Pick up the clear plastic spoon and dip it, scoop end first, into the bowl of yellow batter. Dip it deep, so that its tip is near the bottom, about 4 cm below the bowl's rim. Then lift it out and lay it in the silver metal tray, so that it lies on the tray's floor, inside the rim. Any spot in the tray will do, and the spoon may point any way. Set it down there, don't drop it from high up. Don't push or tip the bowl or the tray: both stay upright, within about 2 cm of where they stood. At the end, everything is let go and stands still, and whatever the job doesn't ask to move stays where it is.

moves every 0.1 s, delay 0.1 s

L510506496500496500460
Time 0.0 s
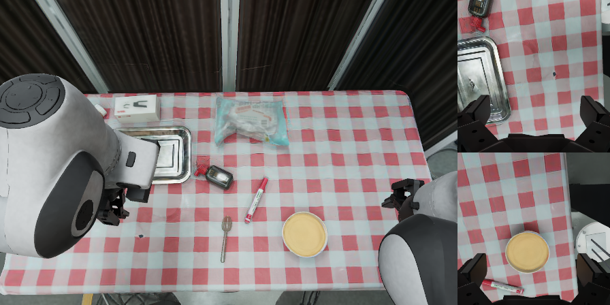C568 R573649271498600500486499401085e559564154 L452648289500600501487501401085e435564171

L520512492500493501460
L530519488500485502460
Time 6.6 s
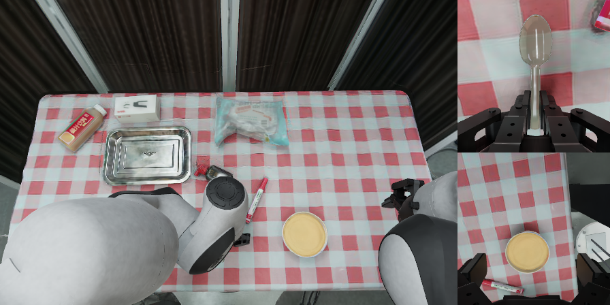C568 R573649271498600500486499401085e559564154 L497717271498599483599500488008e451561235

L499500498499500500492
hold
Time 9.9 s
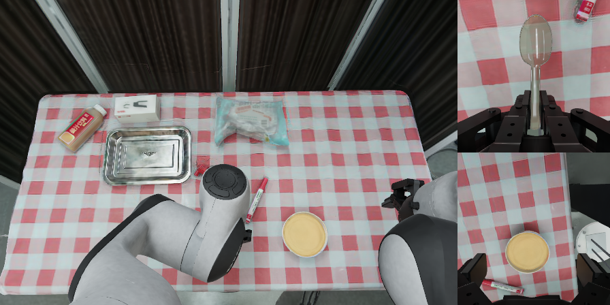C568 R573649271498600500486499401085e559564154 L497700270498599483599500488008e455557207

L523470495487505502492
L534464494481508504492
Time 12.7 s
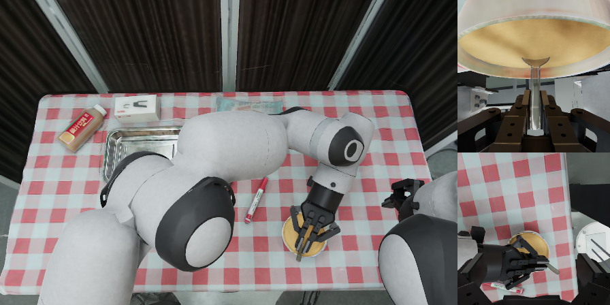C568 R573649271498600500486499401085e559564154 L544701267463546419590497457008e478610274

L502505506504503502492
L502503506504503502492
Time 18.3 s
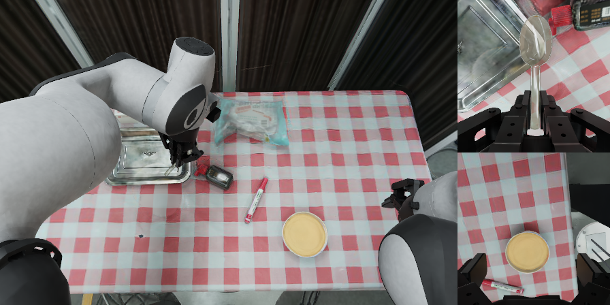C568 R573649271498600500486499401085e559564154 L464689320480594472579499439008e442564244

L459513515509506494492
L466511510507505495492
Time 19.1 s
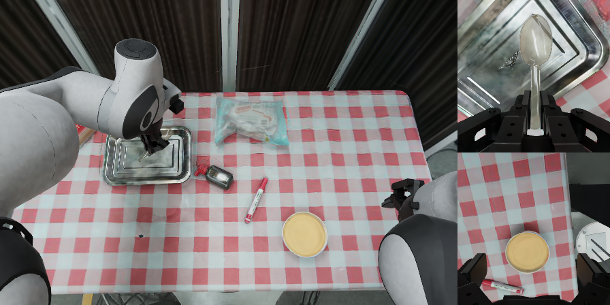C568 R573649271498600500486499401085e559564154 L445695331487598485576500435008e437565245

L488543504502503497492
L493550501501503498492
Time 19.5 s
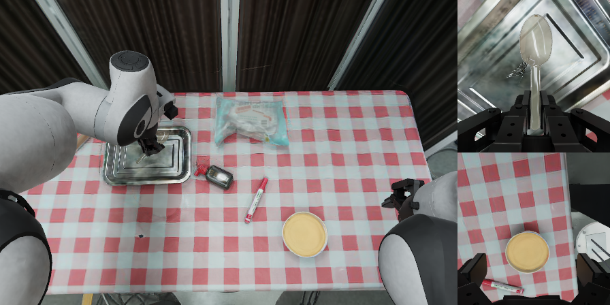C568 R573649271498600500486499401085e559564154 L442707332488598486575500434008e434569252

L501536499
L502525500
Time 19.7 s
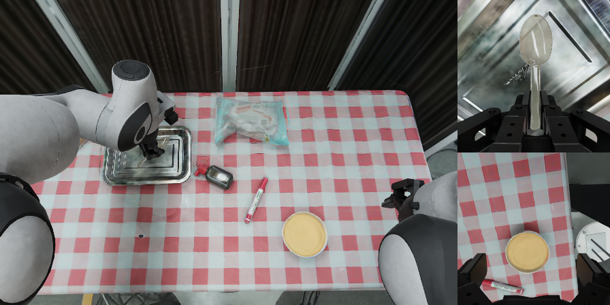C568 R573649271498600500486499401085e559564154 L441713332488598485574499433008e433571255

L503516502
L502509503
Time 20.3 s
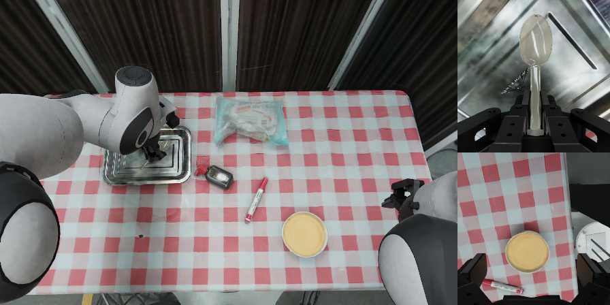C568 R573649271498600500486499401085e559564154 L442715332488598486574499433024e433573257

L502506500501500500510
L502505498
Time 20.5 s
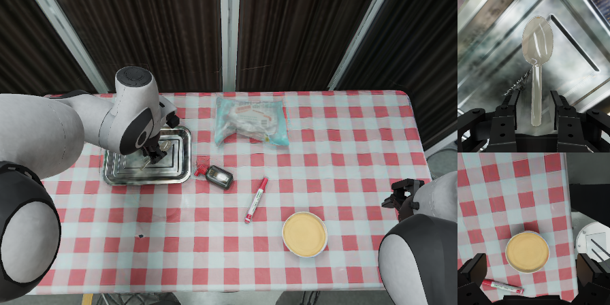C568 R573649271498600500486499401085e559564154 L442716333488598487574500433028e433573257

L501503498
hold
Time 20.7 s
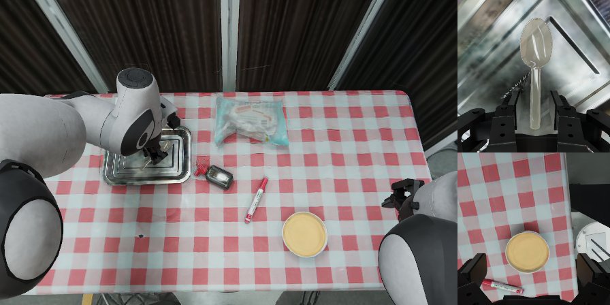C568 R573649271498600500486499401085e559564154 L442717332488598486574500433029e433573258

hold
hold
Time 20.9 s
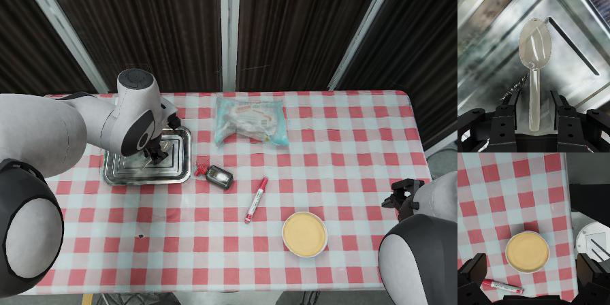C568 R573649271498600500486499401085e559564154 L442717332488598487574500433029e433573258

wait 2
L500485499500500500507
L500471499500500500507
L500448498500500500540
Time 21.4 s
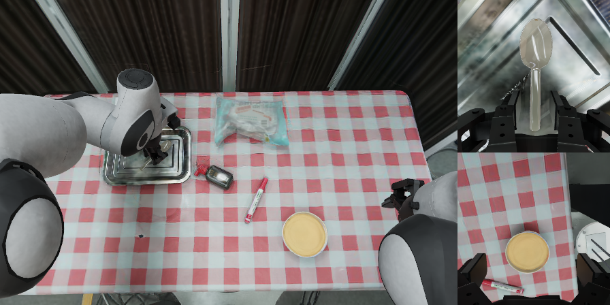C568 R573649271498600500486499401085e559564154 L442716333488598487574500433035e433573257

L500427497500500500540
L501436493499500499540
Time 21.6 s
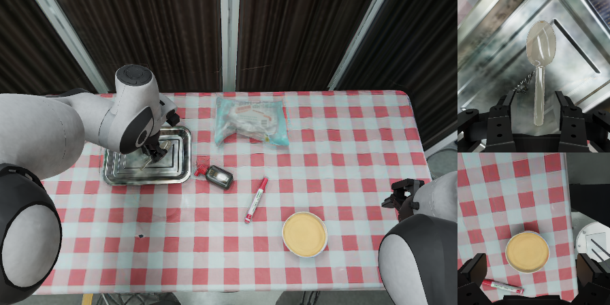C568 R573649271498600500486499401085e559564154 L442710334487598488575502434049e434570253

L501453491498501499536
L501476489497501498522
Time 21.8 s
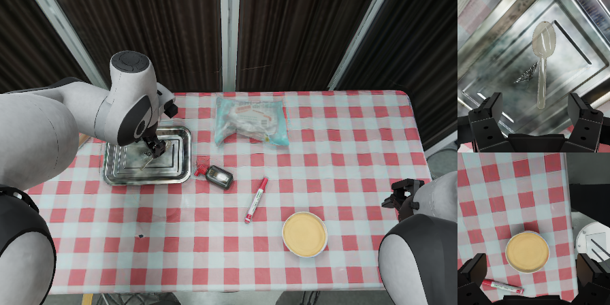C568 R573649271498600500486499401085e559564154 L441700335486598490575504434076e436567249

L502493487496501497510
L503501487496501496500
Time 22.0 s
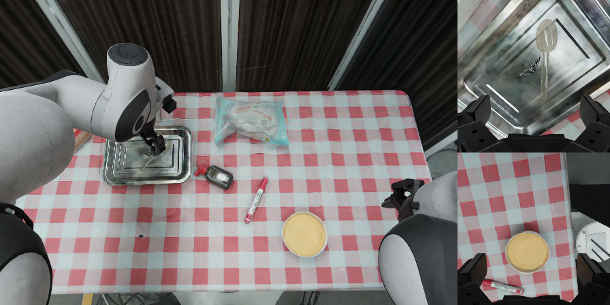C568 R573649271498600500486499401085e559564154 L441698334485598490575504434085e436565247

L503501488496501496500
L502499492497500497500
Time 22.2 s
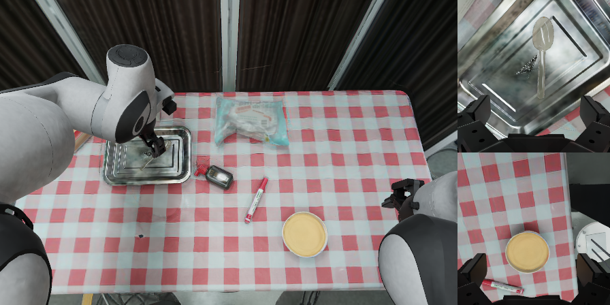C568 R573649271498600500486499401085e559564154 L442699333487598488575502434085e436565247

L501497496
L501496499
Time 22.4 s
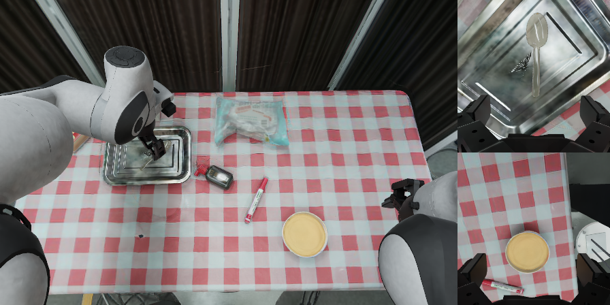C568 R573649271498600500486499401085e559564154 L442699332488598487575500434085e436565246

L501496500
L501496501
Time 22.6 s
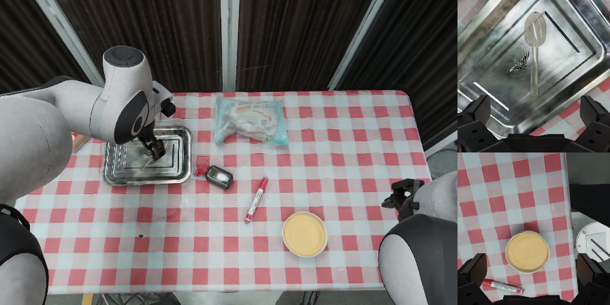C568 R573649271498600500486499401085e559564154 L442699332489598486575500434085e435565246

L500496501
L500497501
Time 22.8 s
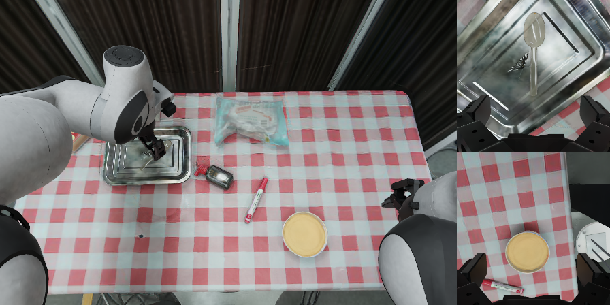C568 R573649271498600500486499401085e559564154 L442698332488598487575500434085e436565246

hold
hold
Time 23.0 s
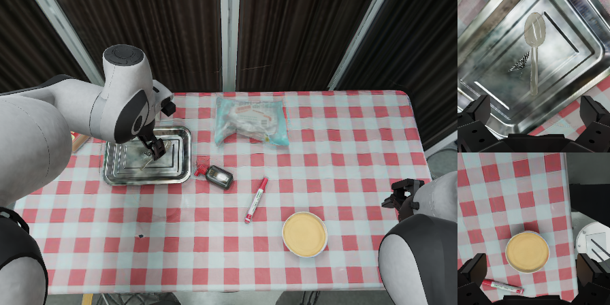C568 R573649271498600500486499401085e559564154 L442698332488598487575500434085e436565246

hold
hold
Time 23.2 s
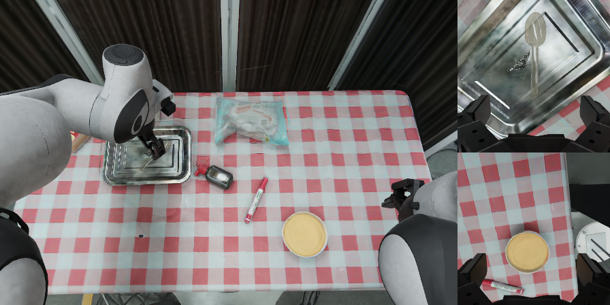C568 R573649271498600500486499401085e559564154 L442698332488598487575500434085e436565246

hold
hold
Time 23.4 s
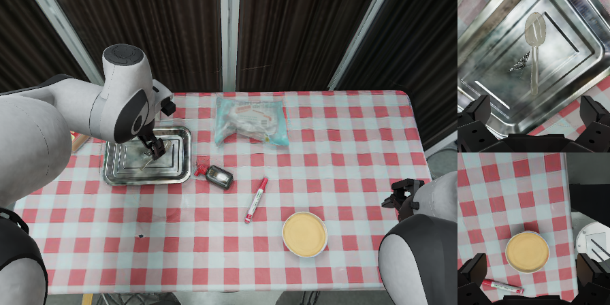C568 R573649271498600500486499401085e559564154 L442698332488598487575500434085e436565246

hold
hold
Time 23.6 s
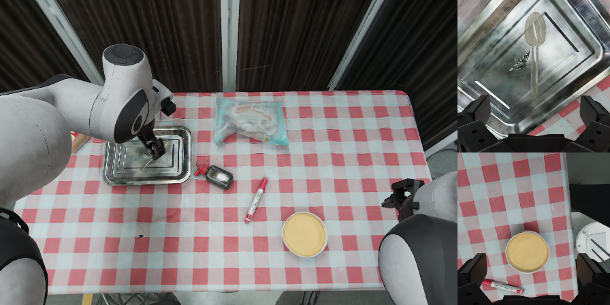C568 R573649271498600500486499401085e559564154 L442698332488598487575500434085e436565246

hold
hold
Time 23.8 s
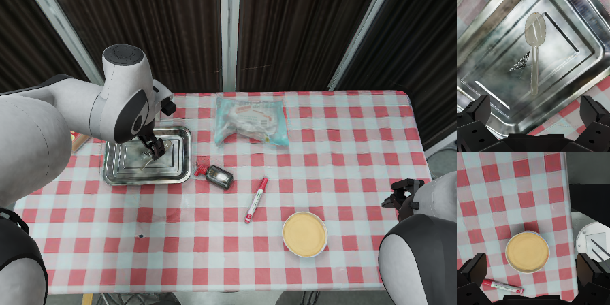C568 R573649271498600500486499401085e559564154 L442698332488598487575500434085e436565246

hold
hold
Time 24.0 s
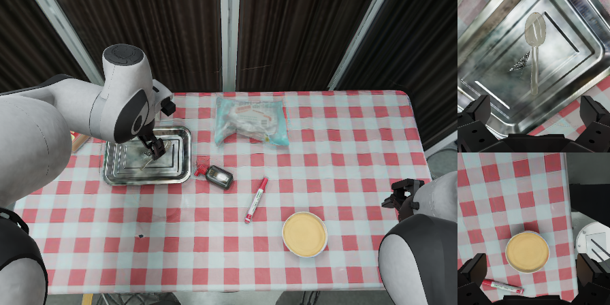C568 R573649271498600500486499401085e559564154 L442698332488598487575500434085e436565246

hold
hold
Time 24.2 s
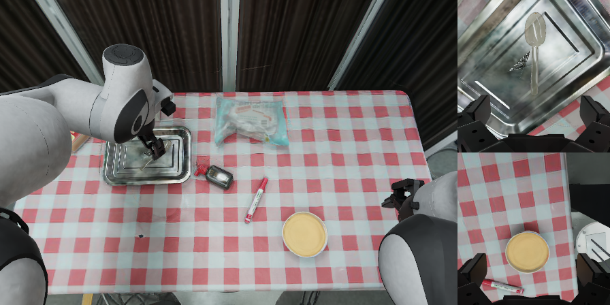C568 R573649271498600500486499401085e559564154 L442698332488598487575500434085e436565246

done
